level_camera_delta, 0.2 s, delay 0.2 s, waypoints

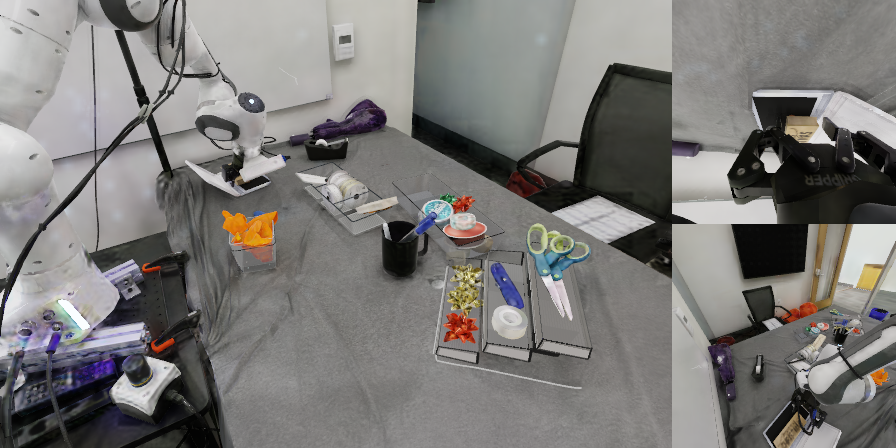R -345 595 1132, -31 86 40, -80 -1 -60, 70. Camera 618, -4 57 82, 100 7 0

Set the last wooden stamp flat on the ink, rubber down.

R510470490500500499501
